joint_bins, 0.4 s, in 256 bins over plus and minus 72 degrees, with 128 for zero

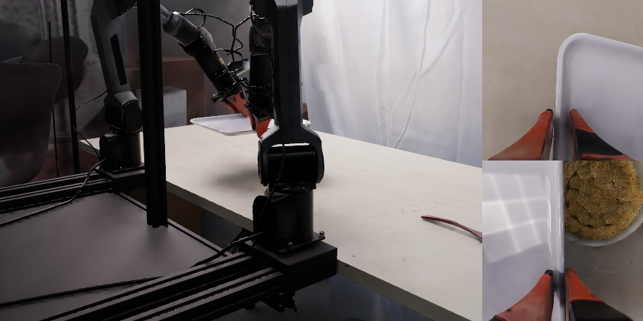R joints 56 100 -68 3 38 62, 225 54 127, 24 35 -91, -7 -92 -38, 10. L joints 3 83 -45 -40 41 30, 315 234 129, 41 -36 -84, -5 -93 37, 11. Camera -560 -901 377, 59 77 -26, 79 -61 0

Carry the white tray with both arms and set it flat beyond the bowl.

139 152 106 124 127 136 0 163 135 138 116 132 170 0
